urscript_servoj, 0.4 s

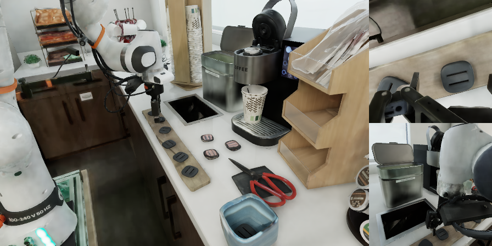R joints 18 11 15 -134 -3 144 56, 426 289 31, -2 1 -100, 37 93 0, 84. Camera 206 -551 478, 32 81 -49, 91 -42 -9
servoj([0.3226, 0.1854, 0.2583, -2.3323, -0.0513, 2.5079, 0.9846])
rq_move(0)

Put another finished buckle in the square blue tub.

servoj([0.3337, 0.2147, 0.2519, -2.3134, -0.0844, 2.5255, 1.0061])
rq_move(1)
